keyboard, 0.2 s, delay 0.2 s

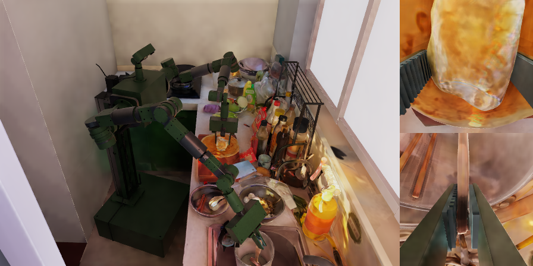R 228 966 676, 51 81 -29, 69 -18 70, 9. L 131 999 1374, -1 100 1, -99 -1 15, 70. Camera 1052, 0 56 83, 100 0 0

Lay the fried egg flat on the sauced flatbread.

R> a1 z22 L> z16
